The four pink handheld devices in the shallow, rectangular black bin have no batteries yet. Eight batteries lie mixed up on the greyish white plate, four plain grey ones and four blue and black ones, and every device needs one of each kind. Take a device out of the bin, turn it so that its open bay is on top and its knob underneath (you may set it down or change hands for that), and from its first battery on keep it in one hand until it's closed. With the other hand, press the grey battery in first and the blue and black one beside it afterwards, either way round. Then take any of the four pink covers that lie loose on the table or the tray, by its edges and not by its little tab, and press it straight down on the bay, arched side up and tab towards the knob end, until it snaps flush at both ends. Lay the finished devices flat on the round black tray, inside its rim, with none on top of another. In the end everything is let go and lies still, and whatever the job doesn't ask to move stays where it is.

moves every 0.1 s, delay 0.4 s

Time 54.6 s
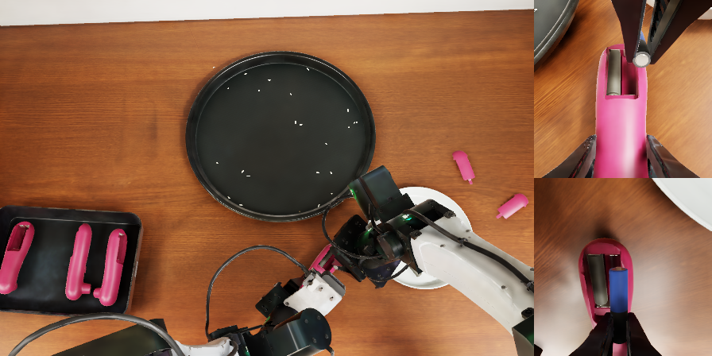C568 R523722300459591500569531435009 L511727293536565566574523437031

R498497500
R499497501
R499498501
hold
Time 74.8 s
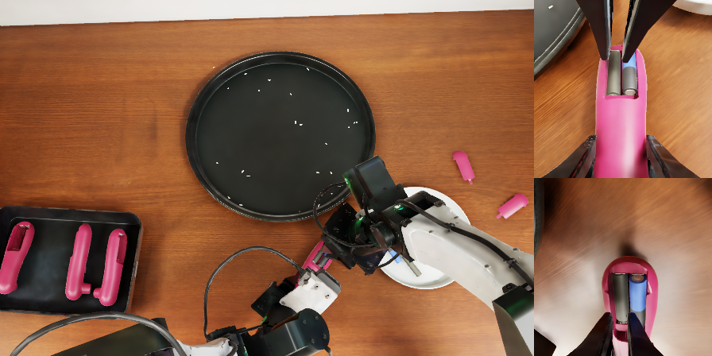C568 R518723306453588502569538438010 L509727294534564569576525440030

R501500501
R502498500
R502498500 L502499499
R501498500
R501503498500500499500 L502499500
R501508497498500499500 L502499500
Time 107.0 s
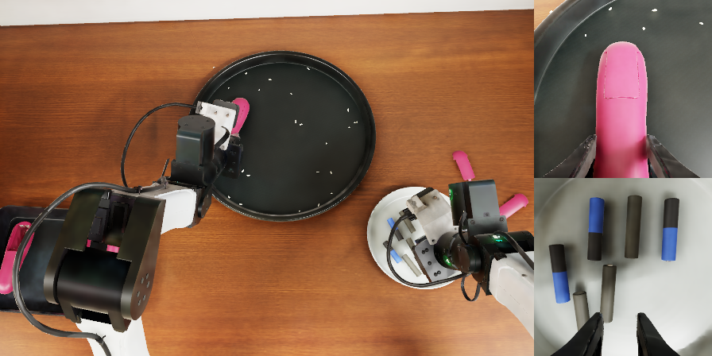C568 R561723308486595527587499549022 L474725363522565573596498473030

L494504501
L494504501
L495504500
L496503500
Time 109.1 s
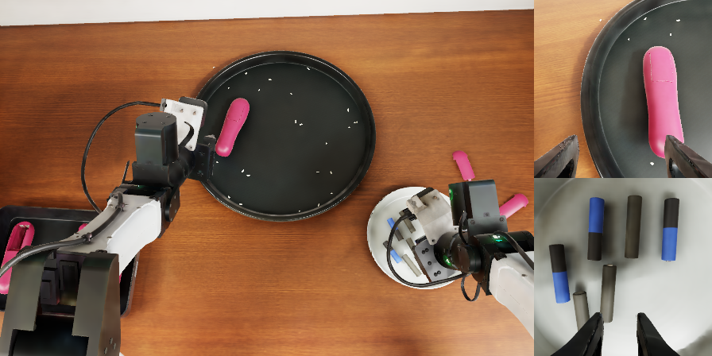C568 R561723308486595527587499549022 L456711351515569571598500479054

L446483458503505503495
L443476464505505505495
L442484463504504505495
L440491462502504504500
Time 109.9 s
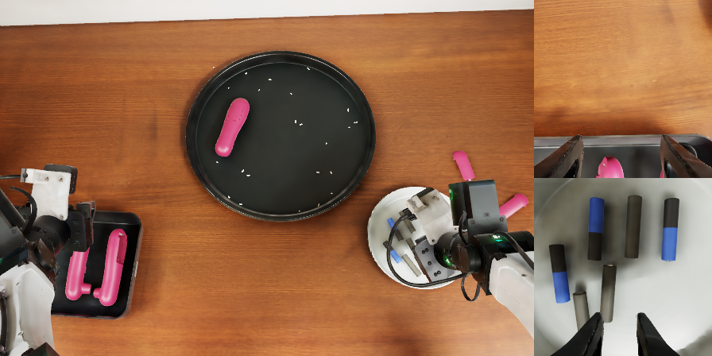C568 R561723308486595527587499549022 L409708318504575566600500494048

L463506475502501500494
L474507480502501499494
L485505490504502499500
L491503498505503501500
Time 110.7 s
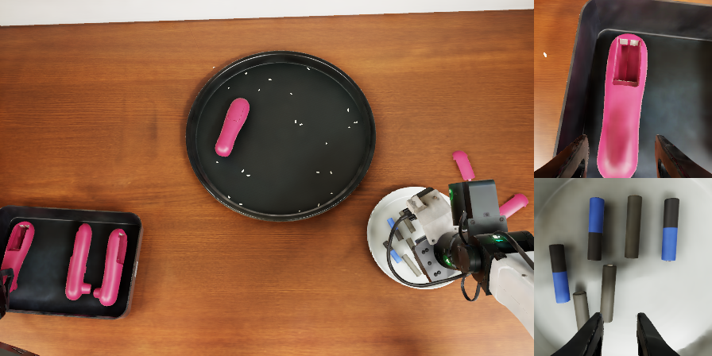C568 R561723308486595527587499549022 L381718295501580559600496504042

L499491507505502500500
L499491506505501500500
L499492505504501500500
L500494504
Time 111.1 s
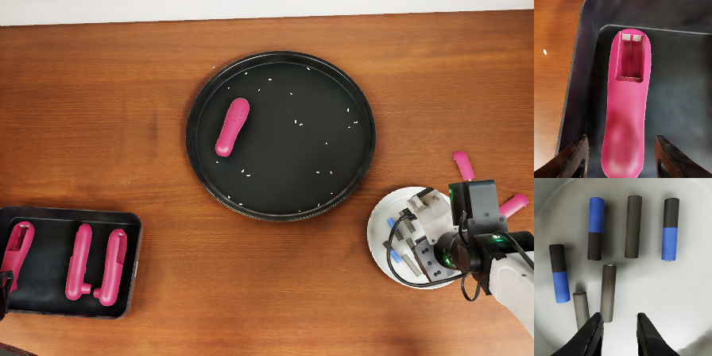C568 R561723308486595527587499549022 L380718295501580560600497502042

L499496502
L500498501
hold
hold
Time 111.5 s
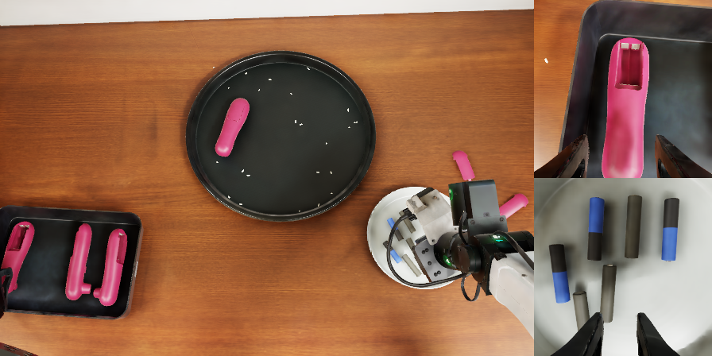C568 R561723308486595527587499549022 L380717297502578563600497501042

hold
L498506502487501502500
L495513504475502504500
L496517509472504505500
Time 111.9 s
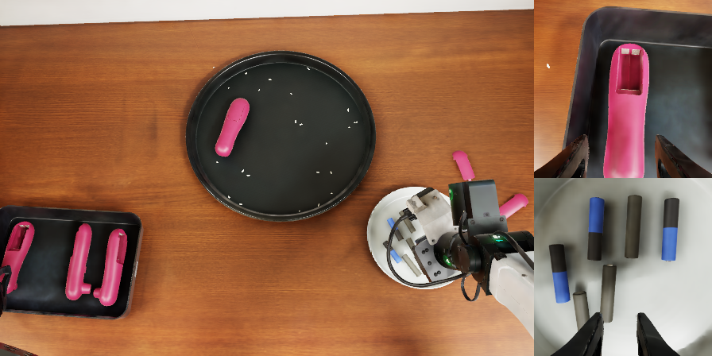C568 R561723308486595527587499549022 L380716297502577563600497501042

L501521509472504503500
R494492519502503500500 L503525503478503500500
R488484537504506500500 L501526501483502501500
R488488541503506500500 L503528492488499499500
R490496535500506500500 L508529487491498497500
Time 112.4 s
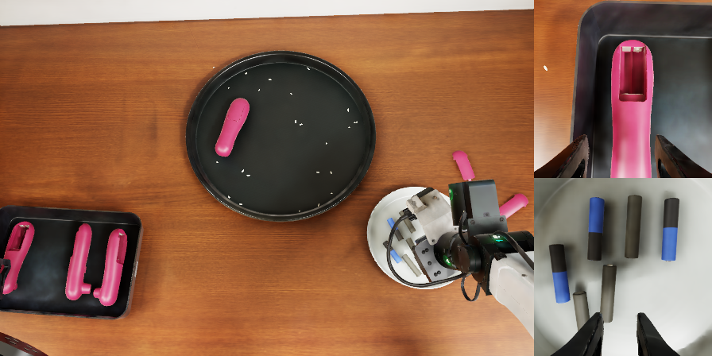C568 R561723308486595527587499549022 L380718301504589546600499495042

R494506520498504499500 L506522490494498498500
R496509514498503499500 L509519491495499498500
R496504511 L507513494495499499500
R497500511 L505509495496499499500
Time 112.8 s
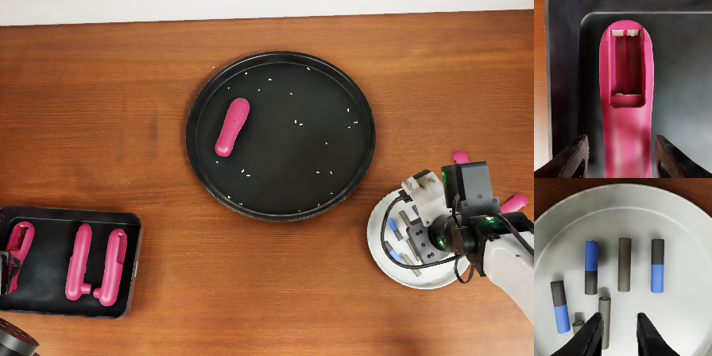C568 R558721316485595528589500545022 L380724301504593536600498493042

R497497512 L505508495496499499500
R497497512 L505509495496499499500
R497497512 L505508496496500499500
R496497512 L506509496496500499500
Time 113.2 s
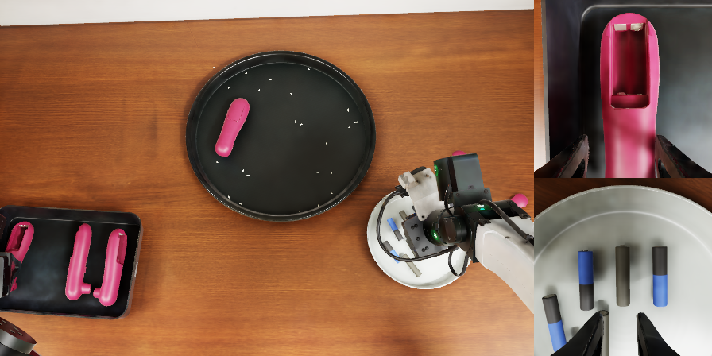C568 R558724316486596524590502543022 L380725301504593535600498493042

R497498509 L505508496496500499477
R499499505 L505508495496499499477
R500500502 L505508495496499499489
L504508495496499499489
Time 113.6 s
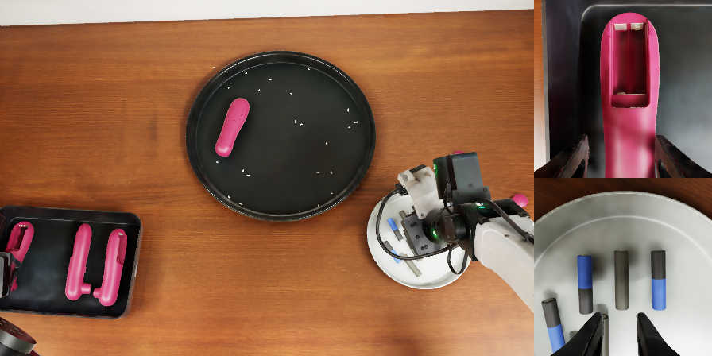C568 R558723318486596526590501543022 L380725301504593535600498493042

L504508495497499499489
L505507495497500499490
L505507495497500499490
L505507496497500499490
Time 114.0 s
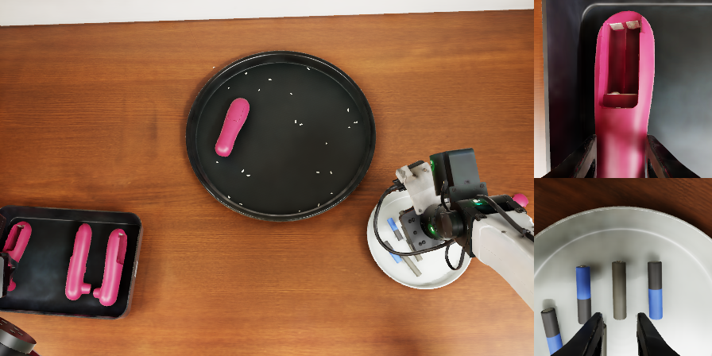C568 R558723319487596526590500543022 L380725301504594535600498494031

L505507496497500499490
L505507496497500499490
L504507496497500499490
L505507496497500499490
L505507496497500499490
R499505500498498500500 L504507496497500499490
R499511499497497500500 L505507496497500499490
R499515499496497499500 L504507496497500499490
R500516498496497499500 L504507496497500499490
R500514498497497499500 L505507496497500499490
R500511499498498499500 L505507496497500499490
R500507499 L504507496497500499490
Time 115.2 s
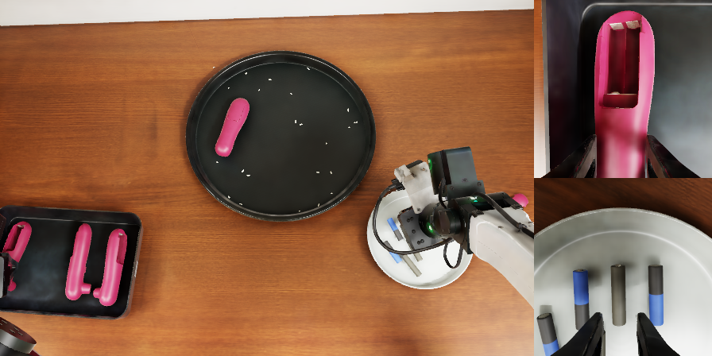C568 R558726319488596524590501543022 L380725301504594535600498494031

R500505498 L505507496497500499490
R500503498 L505507496497500499490
R500502498 L504507496
R500502498 L504507496
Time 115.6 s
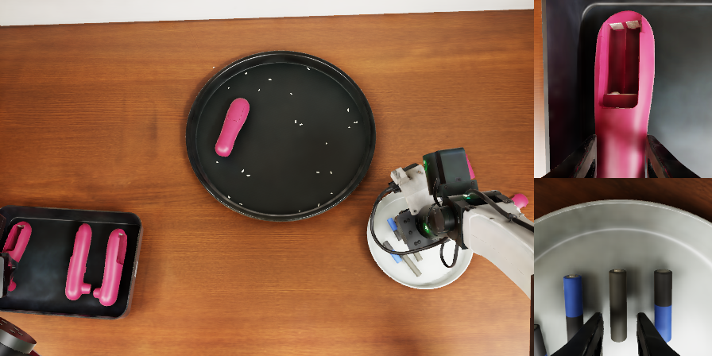C568 R557730320488597521590502544022 L380725301504594535600498494031

R501502498 L504507496
R501502498 L504507496497500499490
R500501498 L505507496
R501501498 L505507496497500499490
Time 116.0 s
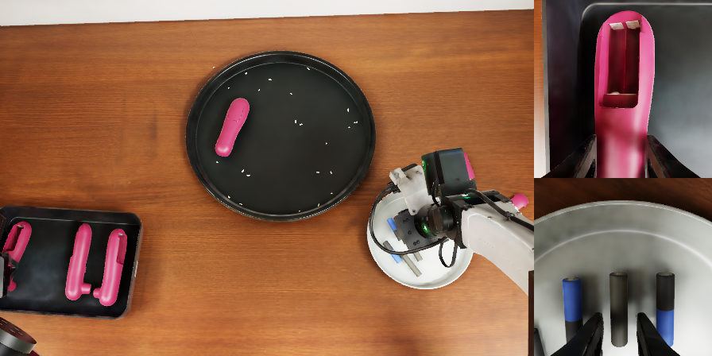C568 R557730320488597521590502544022 L380725301504594535600498494031

R501501498 L504507496
R500501498 L505507496497500499490
R501501498 L504507496
R501501498 L505507496497500499490
R501501498 L504507496497500499490
R501501498 L504507496
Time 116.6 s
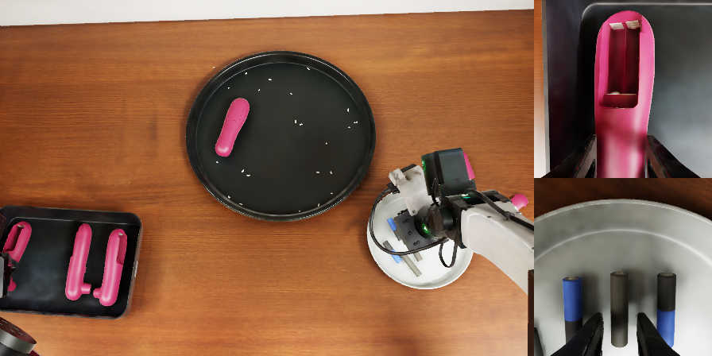C568 R557730320488597521589501545022 L380725301504594535600498494031

R501501498 L505507496497500499490
L504507496
L505507495497500499490
L505507496
L504507496
L505507496
L505507496
L504507496
L504507496497500499490
L504507496
L505507496
L505507496497500499490
L503487497498500500490
L501467498
L501471498
L493476505502500505490
L490478510505500506490
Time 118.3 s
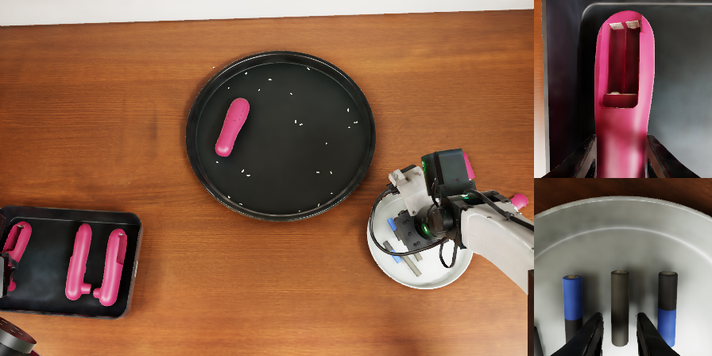C568 R557730319488597521589501545022 L380725301504594535600498494031

L491478511506501506490
L491478511506501505490
L491478511506501505490
L507463511507502506490
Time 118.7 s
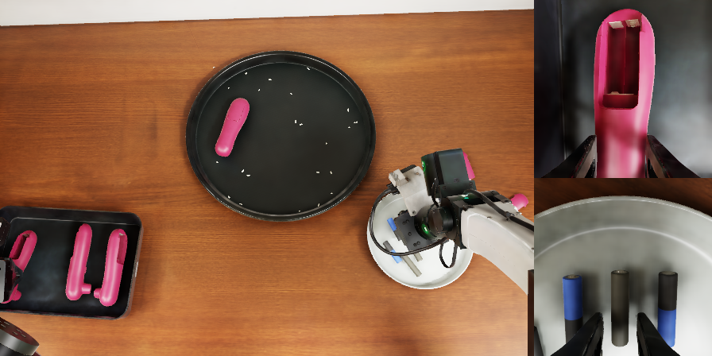C568 R557730319488597521589501545022 L383724296509596527600492495031

L522449510507503506490
L543446506507503506490
L558459500505502504490
L571476495503501502490
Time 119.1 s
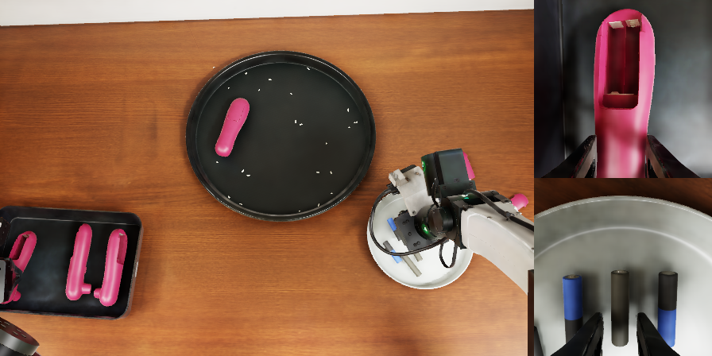C568 R557730319488597521589501545022 L383723297508596527600493495031

L576485494502500502490
L576490493502498503490
L574493493502496503490
L572495493502494504490
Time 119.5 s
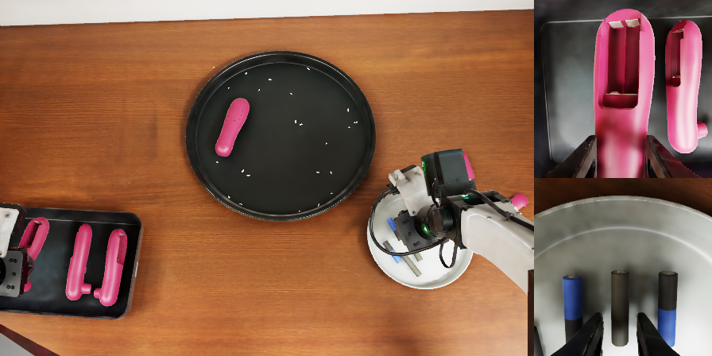C568 R557730319488597521589501545022 L401708297503595531599500489031

L570497494503493504490
L571498497505494503490
L571498499506494502490
L576496501505496502490
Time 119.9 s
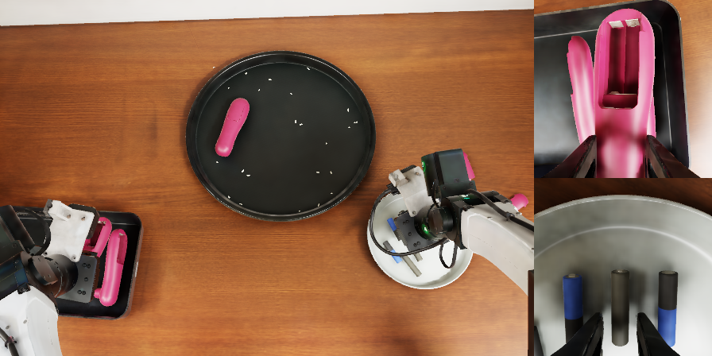C568 R557730319488597521589501545022 L429705296500595533598507481031

L579494505506497502490
L580494507506498502490
L582493509508499501490
L581498506508500500490
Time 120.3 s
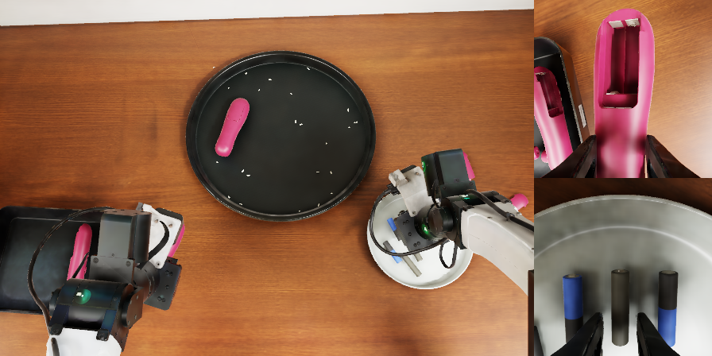C568 R557730319488597521589501545022 L458705295501593536594511469031

L580504504507502501490
L566515504506501501490
L555523504505501501490
L536528503504501502490
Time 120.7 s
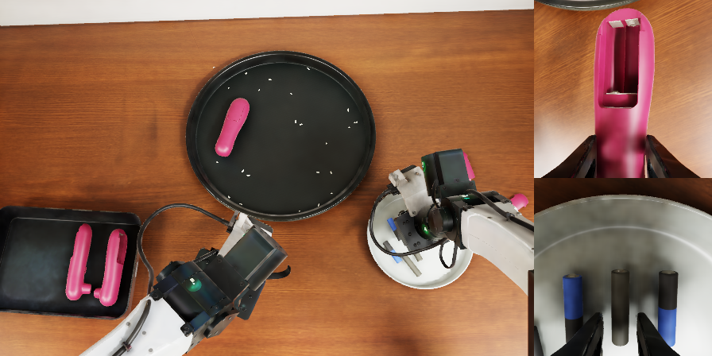C568 R557730319488597521589501545022 L486708294499593537589517458031

L526529501503501502490
L515522503
L508518503
L504506505503499499490
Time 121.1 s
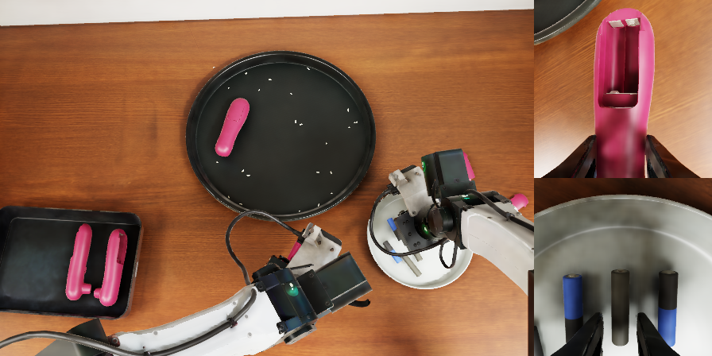C568 R557730319488597521589501545022 L505718293498592539586522454031

L501500504502499499490
L499499503
L500499503
L499499503
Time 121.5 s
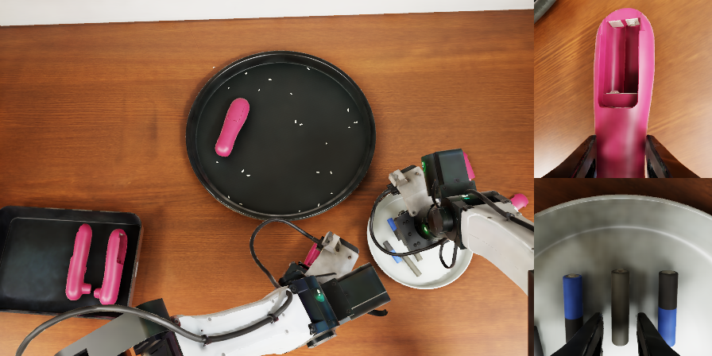C568 R557730319488597521589501545022 L510724293499592540586521454031

L499499503
L496507501501499502490
L492515500500499503490
L492517499500500503490
L492516499500500503490
R500500500500500500478 L497508501
R500500500500500500478 L498508502501500501490
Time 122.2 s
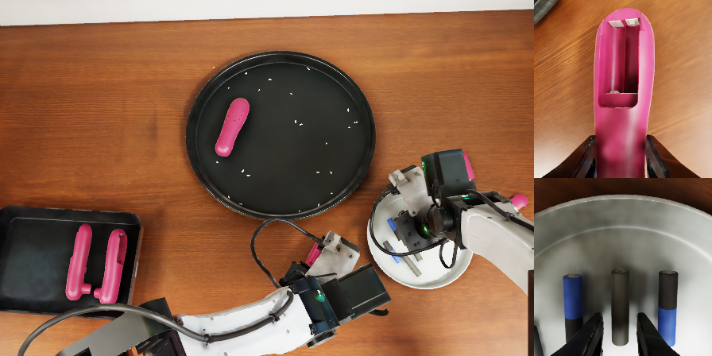C568 R557730319488597521589501545022 L510725293499591541586521454031

R499500500500500501491 L500506502
R499500500500499501491 L501504503501500500490
R498500500500499501491 L500504502500500500514
L500504502500500501510
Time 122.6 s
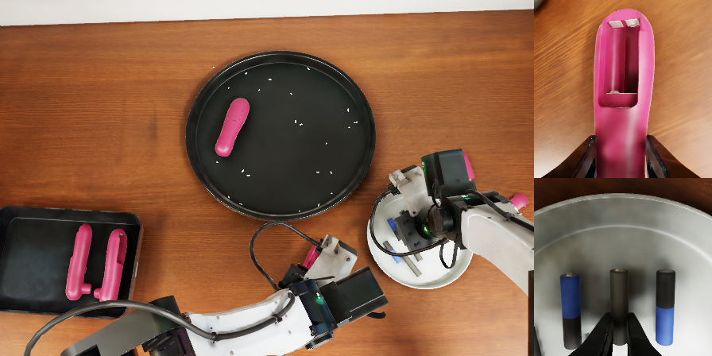C568 R558730319489597521589501545009 L509727293499591541586522454031

L498504501499500501506
L497504500
L498503500
L498503500
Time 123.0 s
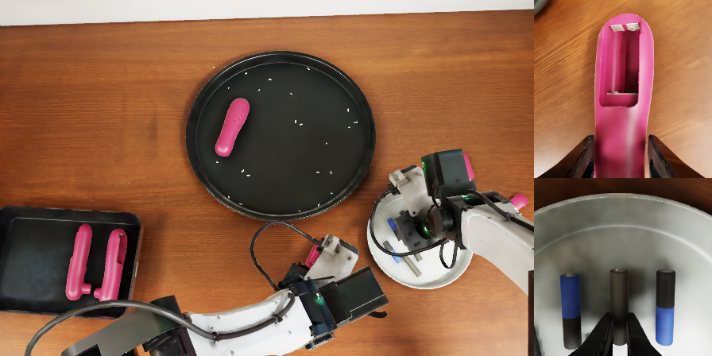C568 R558730319489597521589501545009 L510727294500591542587521455041

L498503500
R497477507502505501491 L498497498501502500511
R496454513504511502491 L498491498503503498511
R486449515500522501491 L496489497507504494516
R473449524499530500491 L496485499510504489510
R448463515491536497491 L496485499513505485505
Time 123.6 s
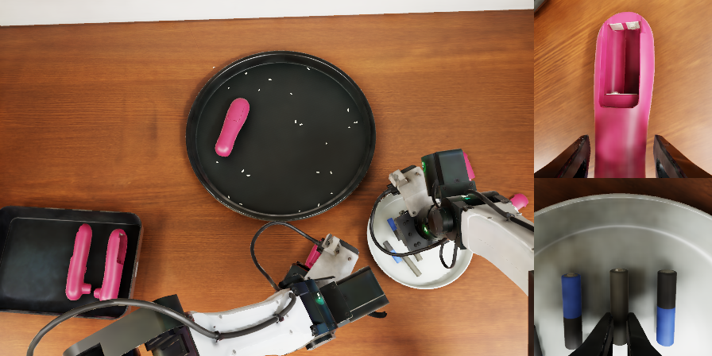C568 R557730318488597519589502545009 L510727294499591542586522455045

R431475506484541494491 L495489498515505484500
R419486500482542489491 L494494497515504484500
R417490499483542485491 L493498497515503484500
R425493501487538483491 L494504498512502488500
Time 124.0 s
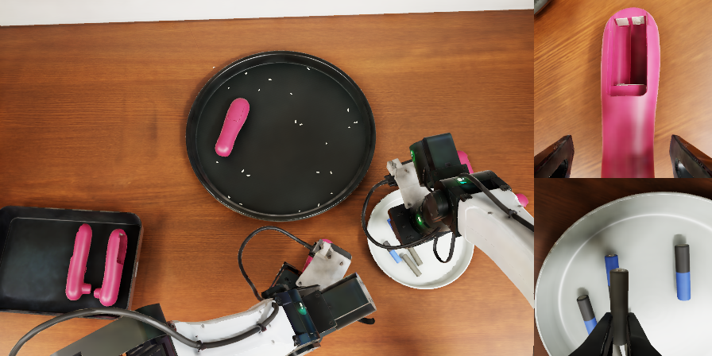C568 R549718315491599507596507528009 L509726293511587549587515454060

R432496501490533483491 L494510498509502492500
R452504501493526485491 L500507500507501494495
R466511501495519487491 L502504500504501497495
R483511502498513490491 L503499500503501499500
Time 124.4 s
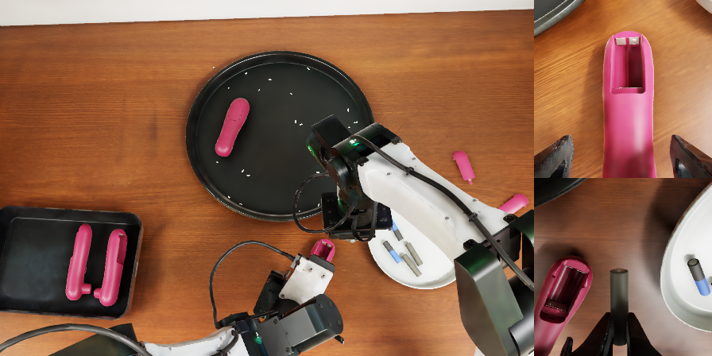C568 R523715310507597478600492497009 L508727293530573561588503453061

R491509504500508494491 L502497501
R494503506503504497491
R494499507504502498491
R494499508504501498491
